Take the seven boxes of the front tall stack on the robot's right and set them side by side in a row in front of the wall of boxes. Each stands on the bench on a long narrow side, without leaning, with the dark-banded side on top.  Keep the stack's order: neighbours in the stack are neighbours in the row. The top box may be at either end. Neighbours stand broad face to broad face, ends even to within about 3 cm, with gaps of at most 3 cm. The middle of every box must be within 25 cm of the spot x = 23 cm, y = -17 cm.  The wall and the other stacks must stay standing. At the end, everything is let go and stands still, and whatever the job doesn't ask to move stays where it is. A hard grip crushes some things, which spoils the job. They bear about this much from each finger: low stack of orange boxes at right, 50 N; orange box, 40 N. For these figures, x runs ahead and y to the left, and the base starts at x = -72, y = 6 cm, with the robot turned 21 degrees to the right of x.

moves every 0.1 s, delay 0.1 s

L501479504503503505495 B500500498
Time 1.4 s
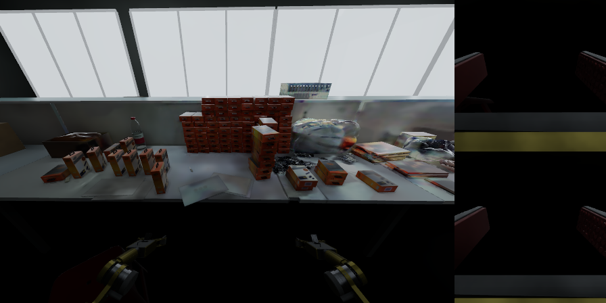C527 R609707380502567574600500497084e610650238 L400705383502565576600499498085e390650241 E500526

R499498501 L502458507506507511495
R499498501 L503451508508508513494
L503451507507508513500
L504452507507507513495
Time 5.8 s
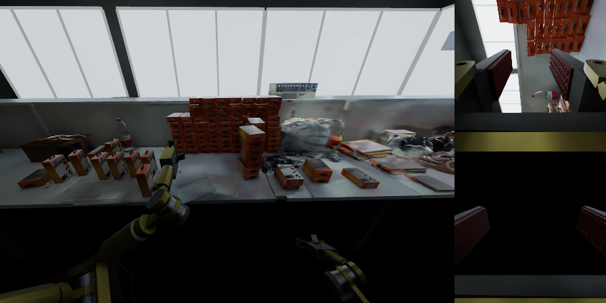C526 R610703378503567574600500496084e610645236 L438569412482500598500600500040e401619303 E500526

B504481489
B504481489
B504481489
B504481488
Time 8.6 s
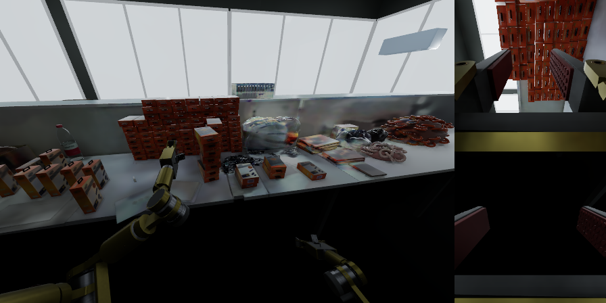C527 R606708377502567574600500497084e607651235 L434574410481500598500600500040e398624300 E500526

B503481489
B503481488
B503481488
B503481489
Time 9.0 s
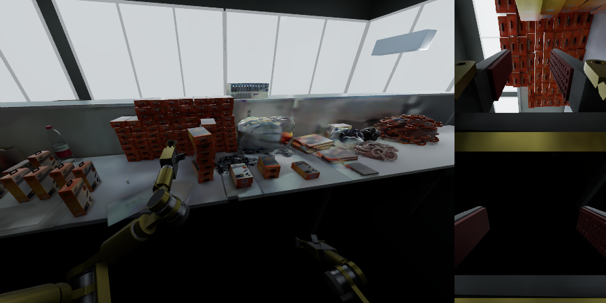C526 R606709382502567574600500498084e608651240 L433575413480500598500600500040e398625303 E500526

B503481489
B502481489
B502481489
B502481489
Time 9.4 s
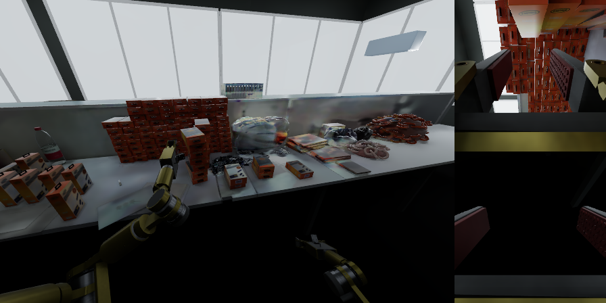C527 R612709380501567574600500498084e615652238 L438575410480500598500600500040e405625300 E500526

B502481489
B502480488
B501480488
B501480488
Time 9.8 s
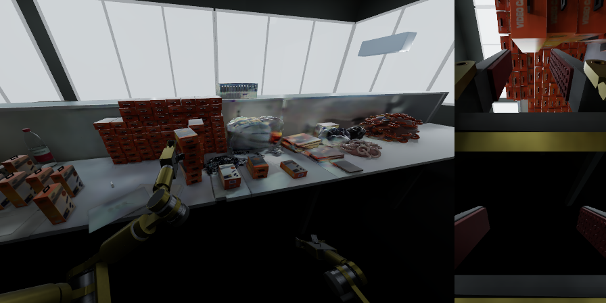C527 R606707379501567574600500498084e609650237 L433573410480500598500600500040e399623300 E500526

B501480489
B502481489
B502481489
B502481489
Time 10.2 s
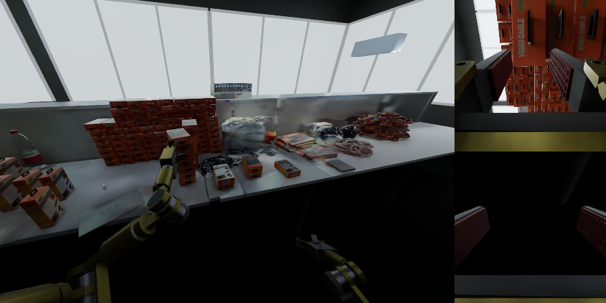C527 R609706379504567574600500495084e608648237 L437572414483500599500600500040e400622306 E500526

B502481489
B502481489
B501485492
B500490495
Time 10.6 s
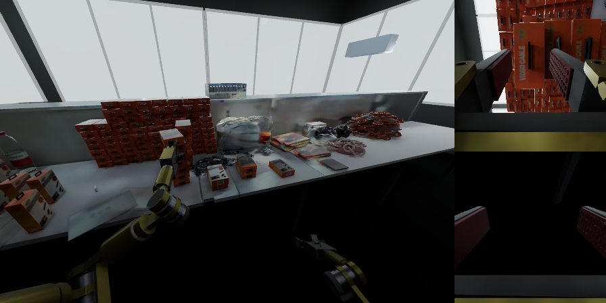C526 R611708382502567574600500497084e612651240 L438574415481500598500600500040e402624306 E500526

B499495497
hold
hold
hold
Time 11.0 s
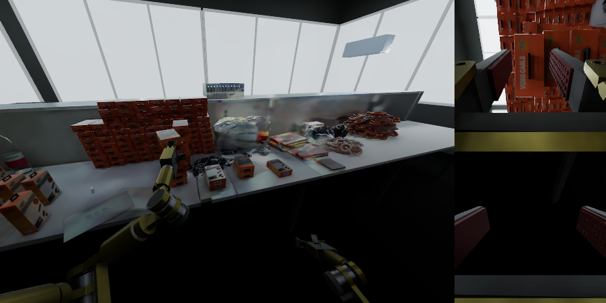C527 R611706379502567574600500497084e613649237 L439572411481500598500600500040e403622302 E503527

hold
E625533
E625533
E582514
E523501
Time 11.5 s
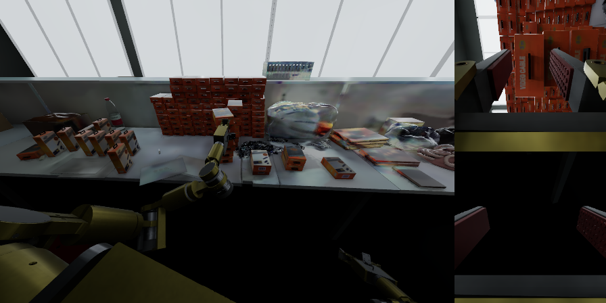C533 R653703333527567569593500464084e607645198 L501569421515500599500600500040e431619329 E521533

hold
hold
L497500505500496500495
L494499511500493500495
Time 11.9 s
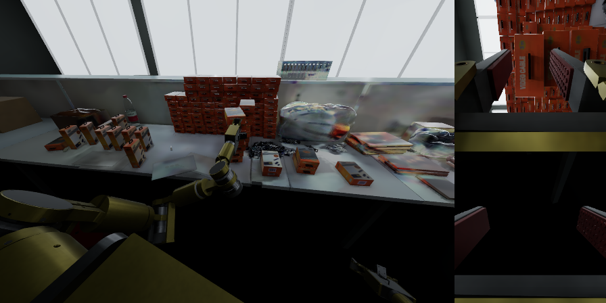C533 R655704318533567566589500455084e597646189 L512570420523500597500600500040e435620336 E525533

L496497510501493500492
L495498510501493500492
L495498512500492500492
L495498510500493500492
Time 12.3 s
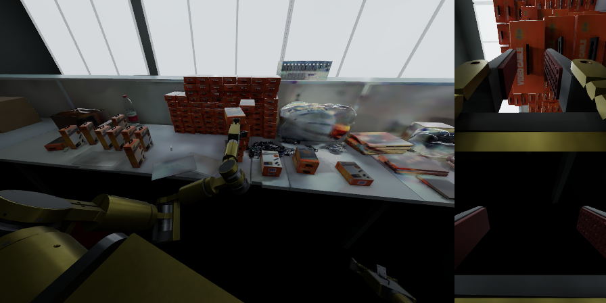C533 R655704318533567566589500455084e597646189 L510570425512499599499600501027e439617336 E525533

L499498510500497500492
L501500513500499500492
L500499514
L500499508500500500493e496494508
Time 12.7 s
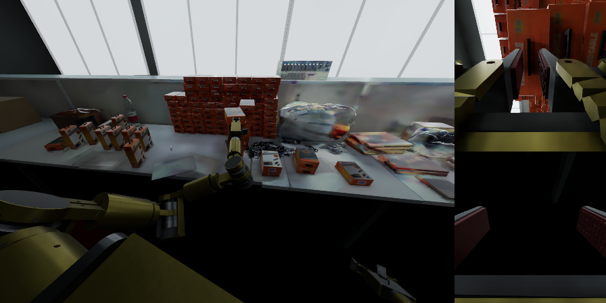C533 R655704318533567566589500455084e597646189 L509570430507499600499600501016e441614337 E525533

L500500502500500500495e496495507
L500499500500500500495
L500499500500500500495
L500500500500500500495
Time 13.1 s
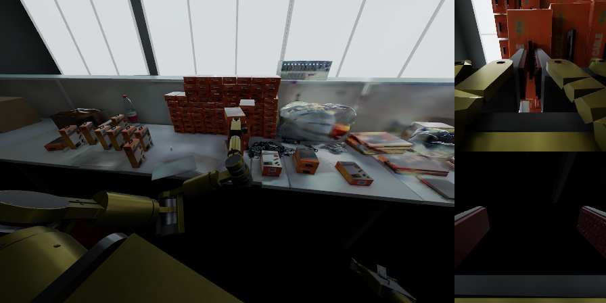C533 R655704318533567566589500455084e597646189 L509569431508499600500600501004e440613339 E525533

hold
L496500496500504500500
L491499493500508500500
L488501492500510500506
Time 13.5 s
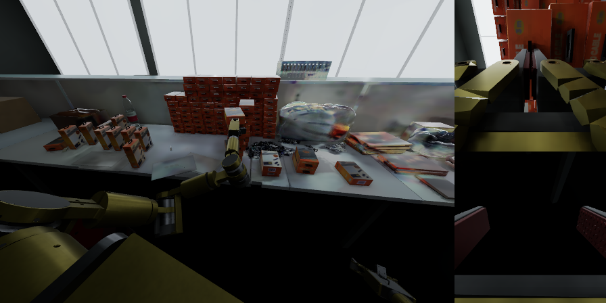C533 R655704318533567566589500455084e597646189 L508570431511500599500600500001e437614339 E525533

L490501493500509500500
L489501493500508500500
L489500492500509500500
L488501492500509500500
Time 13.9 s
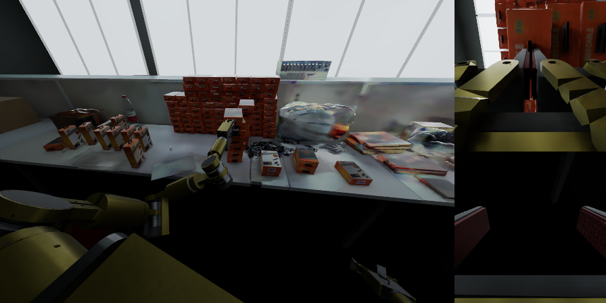C533 R655704318533567566589500455084e597646189 L504570427525500597500600500001e425619340 E525533

L489501493500508500500e472509496
L494501496500504500540e486506496
L498501499500501500540
L499501500500500500540
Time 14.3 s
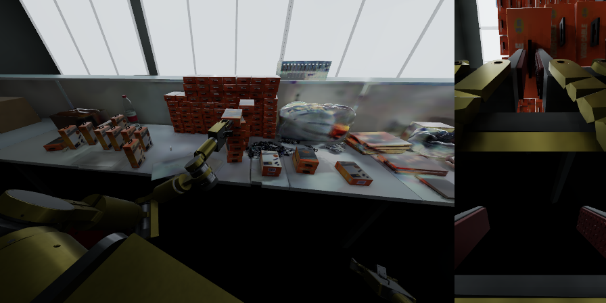C533 R655704318533567566589500455084e597646189 L501570425534500594500600500019e416622339 E525533

L499501500500500500535
L500501501500495500523
L501500503500491500513
L506499507500490500500
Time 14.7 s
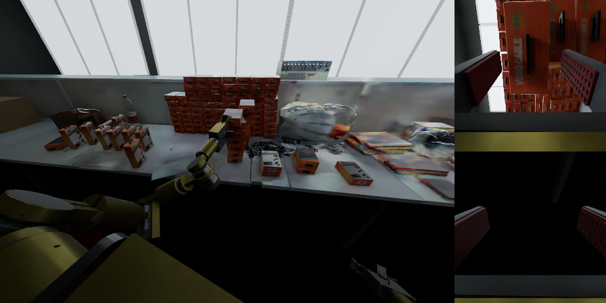C533 R655704318533567566589500455084e597646189 L500570425529499596500600501062e419622339 E525533

L507499510500489500500
L506499507500493500500
L506499507500493500500
L506500511500490500500e530490496
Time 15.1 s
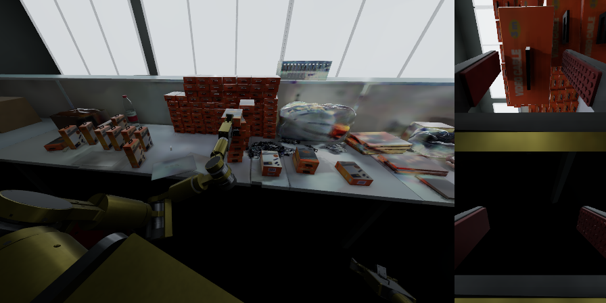C533 R655704318533567566589500455084e597646189 L503570429516500599499600500063e430619338 E525533

L506499508500493500500e523491497
L506500507500497500495
L507500510500499500495
L505500506500500500492
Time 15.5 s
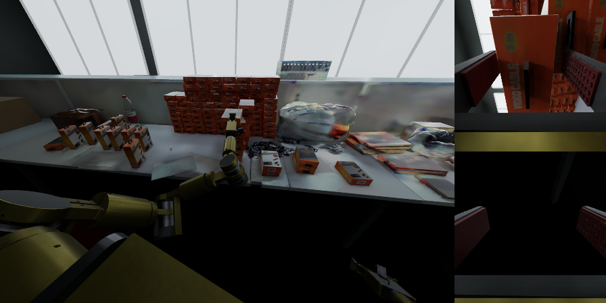C533 R655704318533567566589500455084e597646189 L505570433507500600499600501061e438615338 E525533

L501499502500500500492
L500499500500500500492e496496505
L500499500500500500492e495496506
L500499500501500500492
